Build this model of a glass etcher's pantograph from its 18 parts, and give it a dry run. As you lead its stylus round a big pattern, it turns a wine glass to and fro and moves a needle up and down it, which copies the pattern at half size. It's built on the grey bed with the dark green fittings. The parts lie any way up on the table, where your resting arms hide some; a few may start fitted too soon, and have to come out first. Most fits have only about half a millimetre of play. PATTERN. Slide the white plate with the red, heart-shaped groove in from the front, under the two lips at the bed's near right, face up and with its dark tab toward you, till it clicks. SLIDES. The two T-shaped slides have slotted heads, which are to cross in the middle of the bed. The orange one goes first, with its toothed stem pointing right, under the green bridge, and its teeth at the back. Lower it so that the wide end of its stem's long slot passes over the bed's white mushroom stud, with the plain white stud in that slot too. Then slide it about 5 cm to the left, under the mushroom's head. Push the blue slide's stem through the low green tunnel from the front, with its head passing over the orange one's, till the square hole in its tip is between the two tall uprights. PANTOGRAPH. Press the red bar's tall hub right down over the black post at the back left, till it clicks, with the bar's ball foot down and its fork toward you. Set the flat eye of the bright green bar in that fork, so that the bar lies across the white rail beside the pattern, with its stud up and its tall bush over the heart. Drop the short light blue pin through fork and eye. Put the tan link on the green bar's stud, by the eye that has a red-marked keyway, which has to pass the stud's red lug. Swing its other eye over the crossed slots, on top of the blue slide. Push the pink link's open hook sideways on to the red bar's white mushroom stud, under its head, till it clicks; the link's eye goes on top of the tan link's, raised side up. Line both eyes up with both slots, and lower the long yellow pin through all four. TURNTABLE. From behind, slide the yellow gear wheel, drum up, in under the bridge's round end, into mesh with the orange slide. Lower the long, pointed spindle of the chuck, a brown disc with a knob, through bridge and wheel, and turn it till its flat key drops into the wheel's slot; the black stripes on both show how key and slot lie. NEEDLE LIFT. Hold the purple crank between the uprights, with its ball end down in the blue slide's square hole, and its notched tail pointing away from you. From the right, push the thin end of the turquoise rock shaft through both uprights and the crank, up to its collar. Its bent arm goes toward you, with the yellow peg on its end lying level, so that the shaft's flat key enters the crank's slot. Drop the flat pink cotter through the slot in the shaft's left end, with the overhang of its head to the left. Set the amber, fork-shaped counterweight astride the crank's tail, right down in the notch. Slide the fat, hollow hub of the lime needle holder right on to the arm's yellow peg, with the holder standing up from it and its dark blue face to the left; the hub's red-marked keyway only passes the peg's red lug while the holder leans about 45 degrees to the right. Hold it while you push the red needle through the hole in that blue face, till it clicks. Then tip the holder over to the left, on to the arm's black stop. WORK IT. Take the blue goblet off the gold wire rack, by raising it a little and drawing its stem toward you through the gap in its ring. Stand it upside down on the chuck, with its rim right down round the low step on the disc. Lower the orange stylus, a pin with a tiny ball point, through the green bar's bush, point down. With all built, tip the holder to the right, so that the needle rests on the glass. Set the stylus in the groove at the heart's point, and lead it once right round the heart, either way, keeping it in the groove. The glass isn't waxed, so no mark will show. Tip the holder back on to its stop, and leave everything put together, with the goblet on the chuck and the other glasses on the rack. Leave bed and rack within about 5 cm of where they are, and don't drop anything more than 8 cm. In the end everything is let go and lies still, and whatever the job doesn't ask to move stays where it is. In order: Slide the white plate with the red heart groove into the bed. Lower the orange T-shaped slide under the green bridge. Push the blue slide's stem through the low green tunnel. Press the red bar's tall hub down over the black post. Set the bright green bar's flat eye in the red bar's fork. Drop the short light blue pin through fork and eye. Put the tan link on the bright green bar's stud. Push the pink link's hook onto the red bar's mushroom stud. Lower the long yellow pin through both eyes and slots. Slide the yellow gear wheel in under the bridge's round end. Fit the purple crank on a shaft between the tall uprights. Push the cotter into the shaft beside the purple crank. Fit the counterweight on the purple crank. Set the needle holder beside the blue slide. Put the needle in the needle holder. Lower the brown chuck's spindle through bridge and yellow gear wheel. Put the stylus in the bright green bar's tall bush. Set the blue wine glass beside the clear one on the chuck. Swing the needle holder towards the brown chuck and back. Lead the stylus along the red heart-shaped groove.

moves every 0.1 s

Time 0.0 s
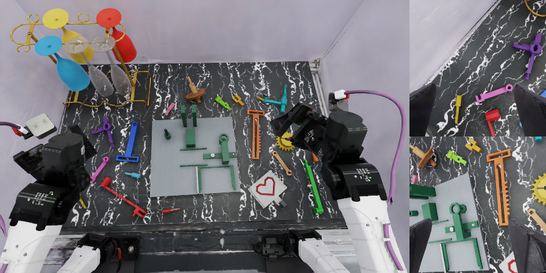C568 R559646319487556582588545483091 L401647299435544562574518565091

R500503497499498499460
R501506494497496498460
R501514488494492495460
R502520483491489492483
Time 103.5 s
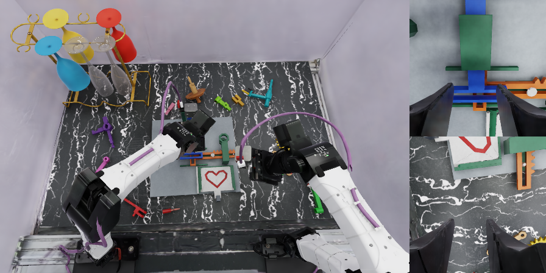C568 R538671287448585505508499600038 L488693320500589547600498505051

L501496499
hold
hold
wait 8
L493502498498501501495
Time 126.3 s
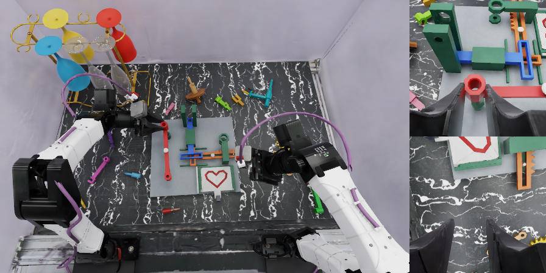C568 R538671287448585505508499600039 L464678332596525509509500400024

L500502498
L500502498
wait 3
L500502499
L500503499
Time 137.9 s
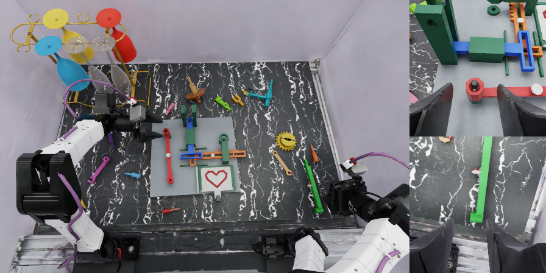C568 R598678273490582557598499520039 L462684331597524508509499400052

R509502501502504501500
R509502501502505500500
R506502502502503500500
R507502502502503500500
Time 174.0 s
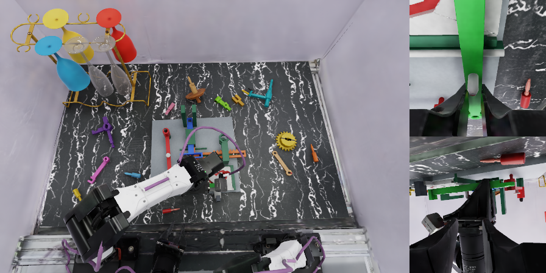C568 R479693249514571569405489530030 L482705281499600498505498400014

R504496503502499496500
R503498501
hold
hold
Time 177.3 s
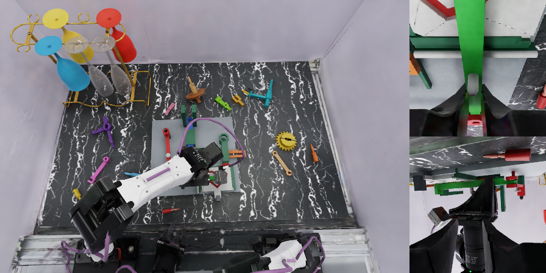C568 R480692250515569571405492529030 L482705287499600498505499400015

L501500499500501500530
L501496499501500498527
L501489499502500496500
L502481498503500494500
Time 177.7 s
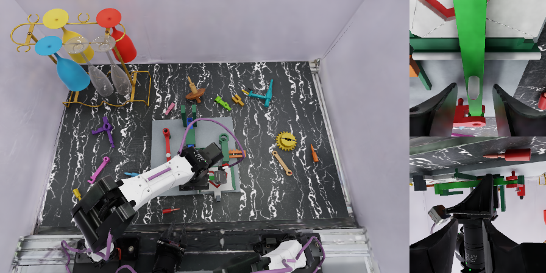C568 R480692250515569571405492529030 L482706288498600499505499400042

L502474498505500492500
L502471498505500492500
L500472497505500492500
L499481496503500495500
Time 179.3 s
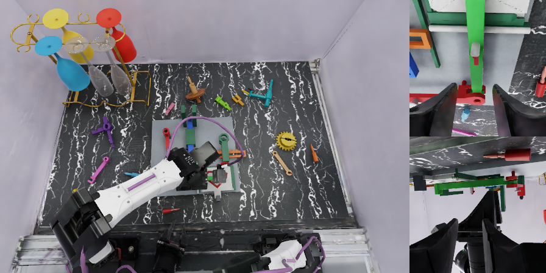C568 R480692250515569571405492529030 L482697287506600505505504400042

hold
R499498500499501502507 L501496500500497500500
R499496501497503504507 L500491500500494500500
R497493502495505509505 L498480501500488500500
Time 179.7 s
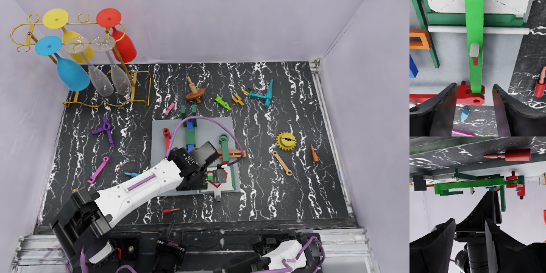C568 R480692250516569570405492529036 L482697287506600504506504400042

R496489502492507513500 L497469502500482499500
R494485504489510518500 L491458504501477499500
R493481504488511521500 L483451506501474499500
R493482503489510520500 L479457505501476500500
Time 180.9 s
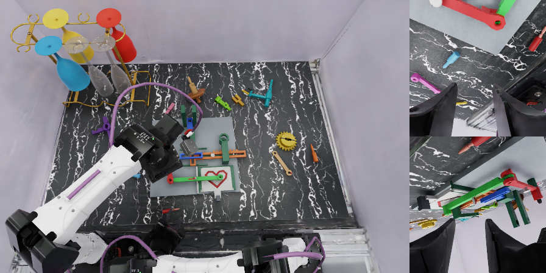C568 R476685256502586551421470553036 L460673291505600506551502414042

R486489505491507517500 L465478507501489502500
R484490505491506518500 L465479506501491502500
R481490507490507519500 L459478508502491501500
R483490506492506517500 L464480508502493501500
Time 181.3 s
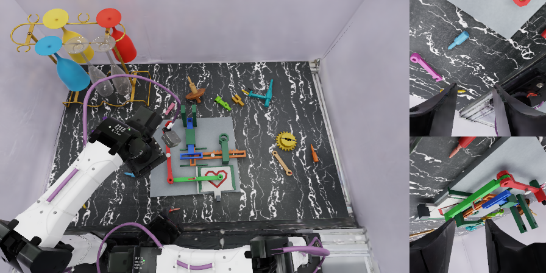C568 R474684259496589546428466560036 L449670292504600506561502421042

R481490508491506518500 L464480508502494501500
R479490508491506519500 L464481507501495501500
R477489510490507521500 L458481509501493501500
R479489509492506519500 L465482507501494501500
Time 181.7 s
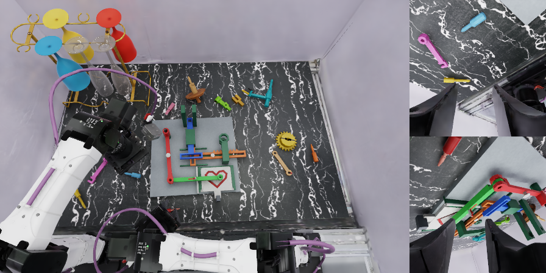C568 R471684263490591540436463567036 L437666294503600507568503427042

R477490509492506519500 L465482507502495501500
R476491509491506519500 L465483506501496501500
R473492512490507520500 L459482508501494501500
R476490510492506519500 L464484507501495501500
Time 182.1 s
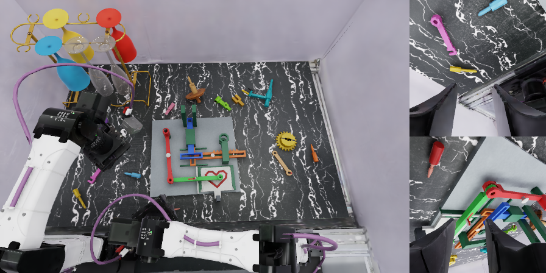C568 R468684267483592535444462573036 L425663295502600508574504433042

R474490512492506520500 L465485507501495501500
R471489511492506521500 L464488506500496501500
R469490513491506522500 L458488508500494500500
R472489510493505520500 L464490508500495500500
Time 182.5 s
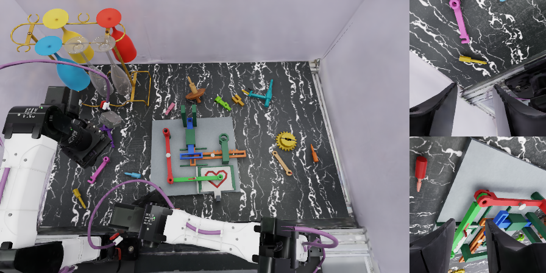C568 R464685271475592531454461579036 L413659297501600510579505439042

R472490512493506520500 L465493509499495500500
R471492512492506521500 L465496509498494500500
R469493514491506522500 L459496510498492500500
R472493512492505520500 L464497508498493500500
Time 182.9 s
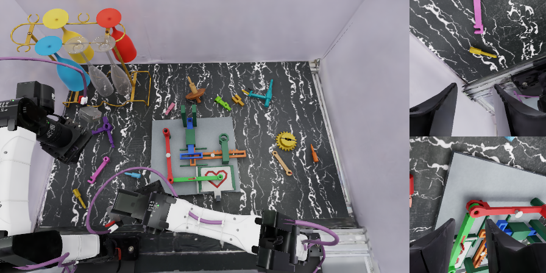C568 R460685276467590527464461585036 L402658298500600509584505447042

R471493513493505520500 L464499509498492500500
R470495511492505521500 L463502509498491500500
R468497512492506522500 L457503510499488500500
R471496510493505519500 L465503508499490500500
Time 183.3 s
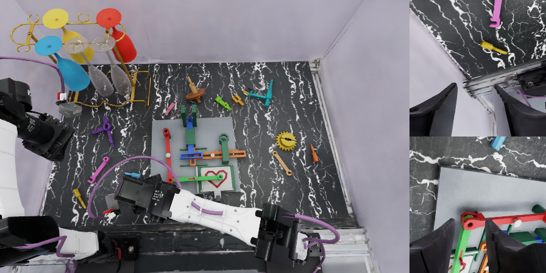C568 R457686280459588524474463589036 L390659299499600508590504457042

R469497514492506522500 L467509508499487500500
R465500516490507525500 L468515510500483500500
R464506518488509528500 L471521511500480500500
R464506520487511530500 L474526512501477501500
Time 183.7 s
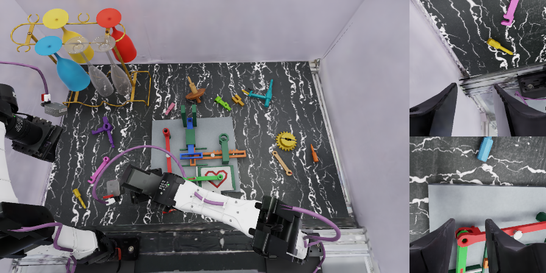C568 R453689285448583522488468594036 L382663299500600506595502469042

R463506518487511532500 L483526512502479501500
R462506514487510533500 L490527509501481501500
R465500509491506527500 L493522506500486501500
R466498508492506527500 L493518506499487501500
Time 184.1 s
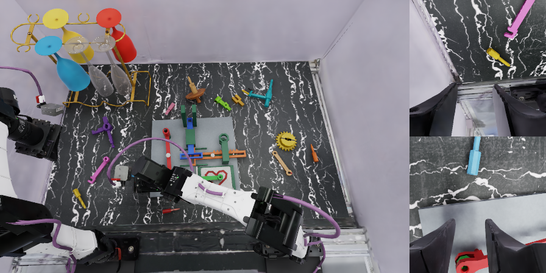C568 R450695289436575520505478597036 L381668301499600508598502483042

R467494507492506527500 L493515505499489502500
R472494506493505524500 L493514504499490502500
R475495507494505522500 L493513502498493501500
R475493508495504522500 L493510502498494502500
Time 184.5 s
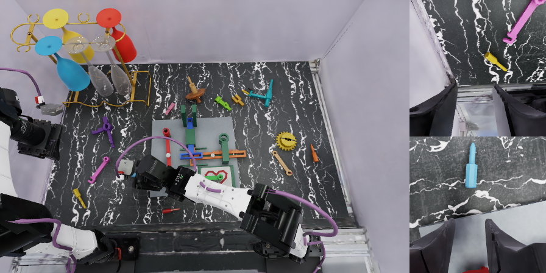C568 R447697290428567520515486598036 L381670302499600509599503488042

R477493506496503521500 L493508502498495502500
R479495505495503520500 L493508501498496502500
R479494506495503520500 L493508501497496502500
R479492505496503519500 L494508501497497501500
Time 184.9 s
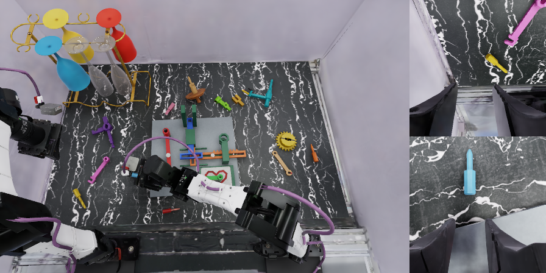C568 R446700291423560521522494597036 L380671302498600508599503490042

R480491505497502518500 L495506500498497501500
R482488504499500515500 L497502500
R483486503500499512500 L499498500
R485486503501498510500 L500497500
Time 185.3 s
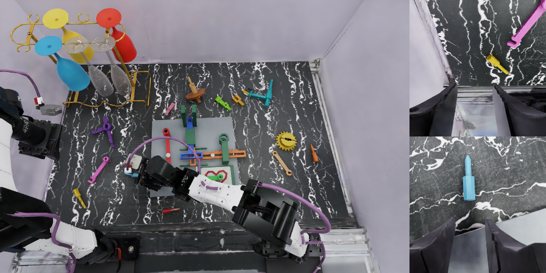C568 R445700292420556522525498597036 L379673302497600506600504492042

R486487503501498509500 L501497499
R486488503502498509500 L501498500
R488488503502498508500 L501498500
R490490503502499507500 L501498500
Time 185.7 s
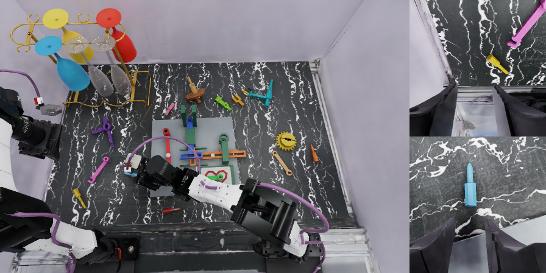C568 R443699292417552521524499597036 L379673302497600506600504492042

R493491502502499505500 L501498499
R496494502501500503500 L501498499
R498498501 L501498499
L501498499
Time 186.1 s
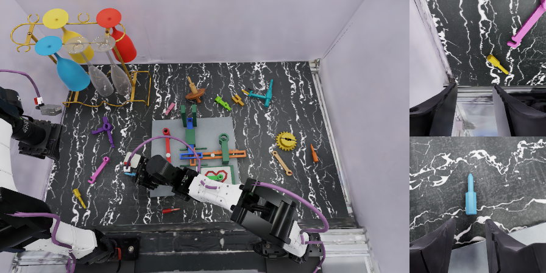C568 R441697292415549521524499597036 L379673302497600506600504492042

L501498499
L501498499
hold
hold
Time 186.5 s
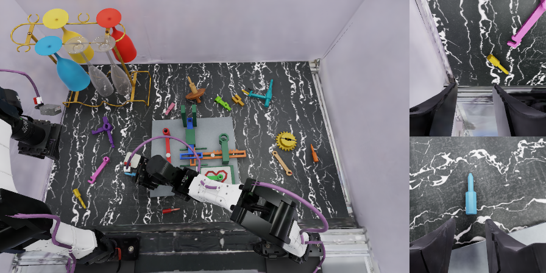C568 R441697292415549521524499597036 L379672302496600507600504492042

hold
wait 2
R499493501
R498486501500499499500
R492488502500498500500
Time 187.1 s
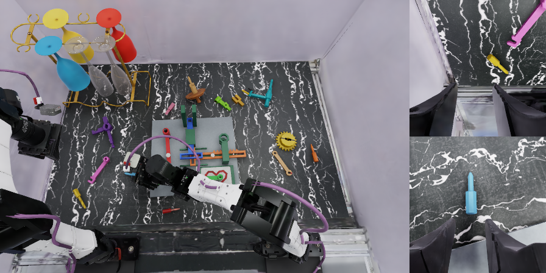C568 R441697292416550521524499597036 L379672302496600507600504492042

R486490503501497501500
R487502502501496501500
R491516500500496500500
R494523498500497498500
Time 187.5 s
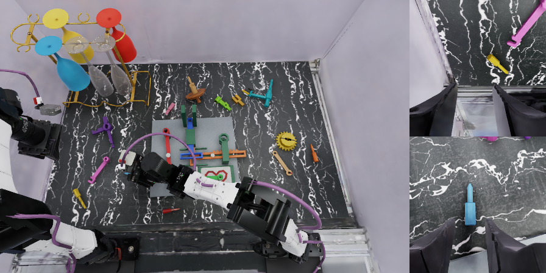C568 R438698293416550519523500597036 L379672302496600507600504492042

R493518499501497499500
R489508501502497501500
R485500503503497503500
R485495502503497504500
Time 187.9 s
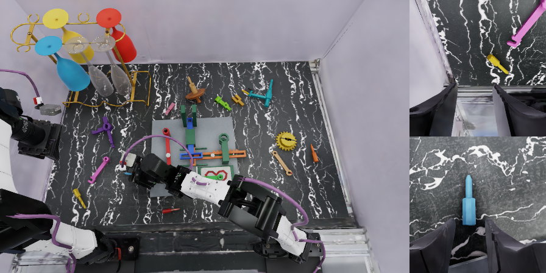C568 R437704294417553519522501597036 L379672302496600507600504492042

R487496501503497504500
R489498500503497503500
R488499500503497503500
R489497500503497503500
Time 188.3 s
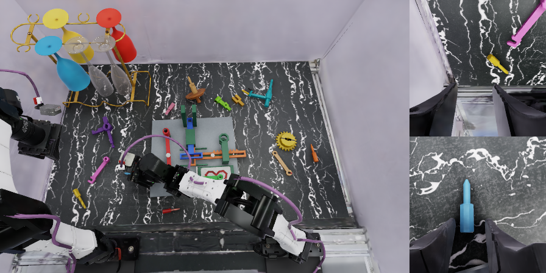C568 R435706294417552519522501597036 L379672302496600507600504492042

R489497500502497502500
R490498500502497502500
R491498499502497502500
R494498498502497501500
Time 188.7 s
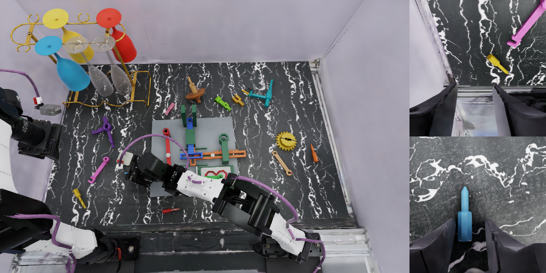C568 R433706295416551519522501598036 L379672302496600507600504492042

R496498497502497501500
R496498497502497501500
R496498497502497501500
R496498497502497501500
R497498498
R497498499
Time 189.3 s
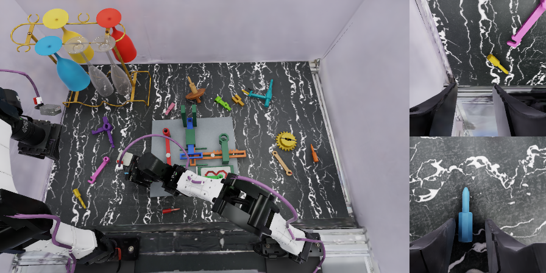C568 R433706295416551518521500598036 L379672302496600507600504492042

R498498499
R498498499
R498498500
R499498500
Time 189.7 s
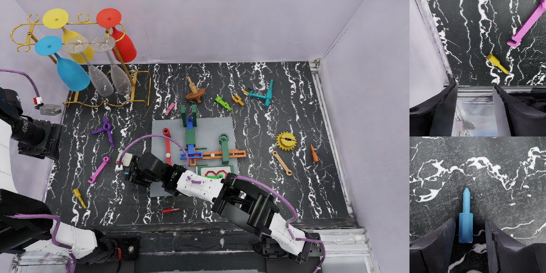C568 R433706295415550517520499598036 L379672302496600507600504492042

R499498500
R499498500
hold
R499499499500501500464
R500499499500501500464
R499499500500500500476
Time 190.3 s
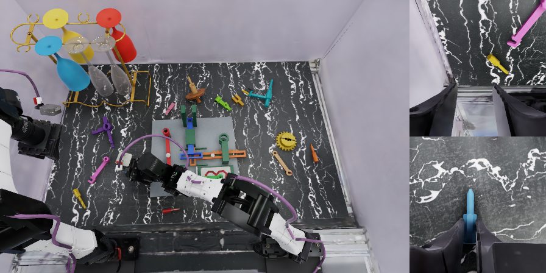C568 R432706295415550517520499598014 L379672302496600507600504492042

R500499500500501500487
R500499500500501500487
R501500500500501500487
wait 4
R501492501
R501485500
R503480500502498496490
R505474499504495493490
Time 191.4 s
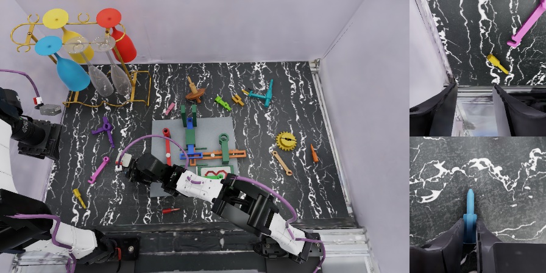C568 R432706295416551517519499598015 L379672302496600507600504492042

R508470498508491488490
R511467497511487485490
R514467495513484482490
R517471493514483480490
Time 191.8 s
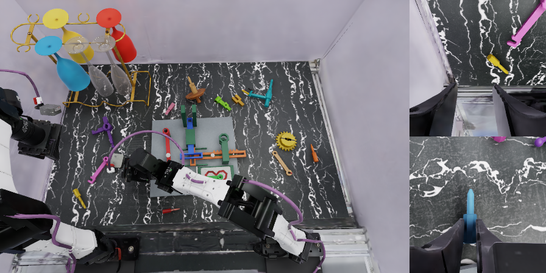C568 R433699295421559514509488599015 L379672302496600507600504492042

R522477492514482478490
R525481491514482477490
R528481491514482476490
R530480492514482476490
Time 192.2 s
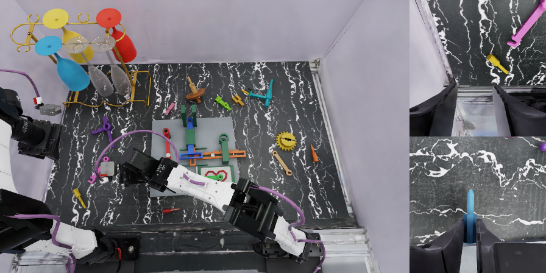C568 R437696293431572511490476596015 L379672302496600507600504492042

R531478492514482476490
R533479491514482476490
R535481491514482476490
R536482491514482475490
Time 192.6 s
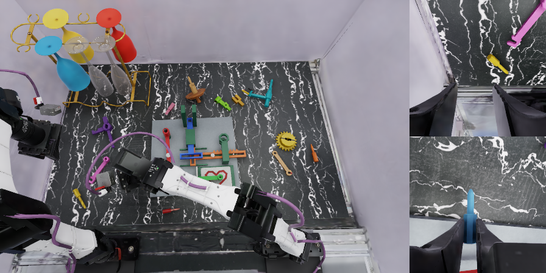C568 R442692291444582512470467589015 L379672302496600507600504492042

R537482491514482475490
R537480492514482476490
R538483492514482475490
R539485493513483475490
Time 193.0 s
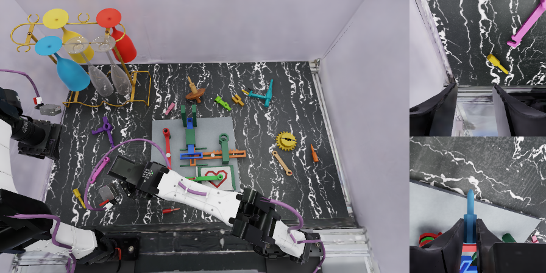C568 R448690289459590515449463578015 L379672302496600507600504492042

R538483494514483475490
R537482495514483476490
R537484495514482475490
R536484495514482475490
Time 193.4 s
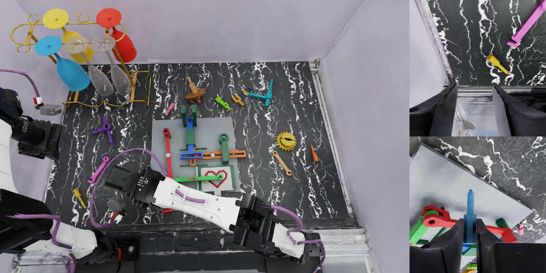C568 R455689287474594522431466564015 L379672302496600507600504492042

R534483496514482475490
R533483497515483476490
R532483498515483476490
R532485499515483476490
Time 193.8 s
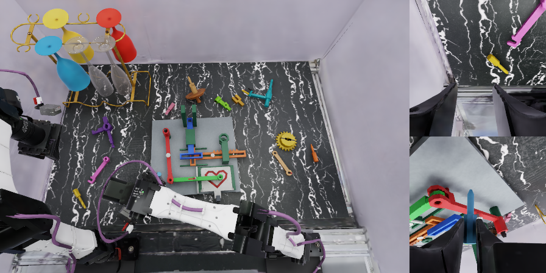C568 R459688286486594532416472547015 L379672302496600507600504492042

R533488499514484475490
R534490500513485475490
R531490501512487477490
R529491501511488478490
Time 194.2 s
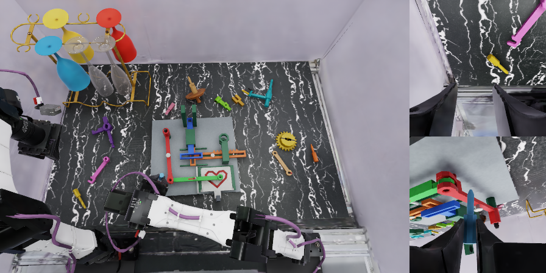C568 R463688285496591542407482532015 L379672302496600507600504492042

R527490501510490481490
R526490501509491482490
R524491501507493485490
R522490501505494487490
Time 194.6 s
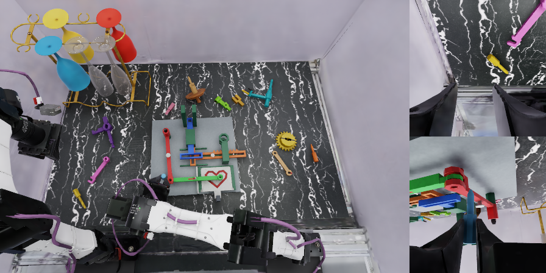C568 R466689285502588548403489524015 L379672302496600507600504492042

R520492501503496489490
R518494501502497490490
R517496501502498490490
R517496500501499490490
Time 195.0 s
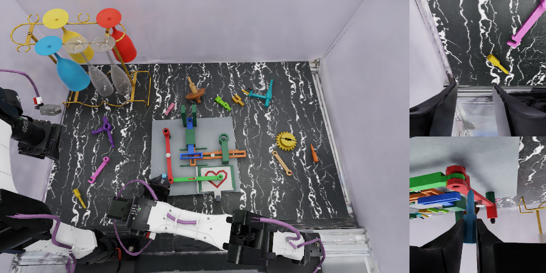C568 R466689286503587549403491522015 L379672302496600507600504492042

R516500500501499490490
R516503500501499490490
R515503500501499490490
R515502500501499490490
R516503500501499489490
R516503500501499490490
R515503500500499490490
R515503500500499490490
R515503500500499490490
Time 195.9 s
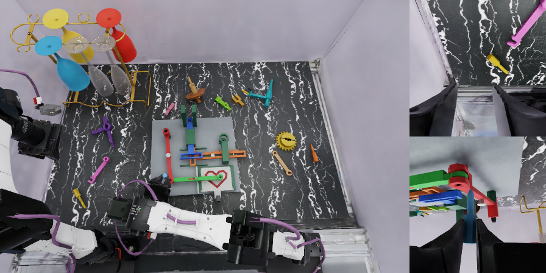C568 R467689286505587550403493522015 L379672302496600507600504492042

R512503500500499492490
R508502500500499494490
R505500500
R503500500
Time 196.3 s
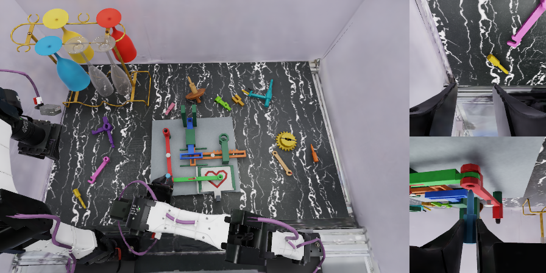C568 R470690286510586550402500521015 L379672302496600507600504492042

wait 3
R499501499
R499501499
R498502498
R498503498
R498505498
R498506499500500500490
R498507499
R499508499499500499490
